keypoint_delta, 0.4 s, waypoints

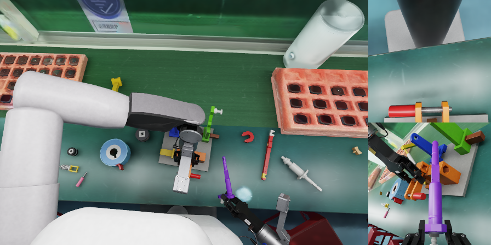R 149 730 -22, -66 31 68, 58 79 20, 26. L 7 744 96, -4 97 -25, -99 1 17, 46. Camera 841, 0 94 33, 100 0 0

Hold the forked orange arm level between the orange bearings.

R500500500509513503491488497 L500508500515500497483500502
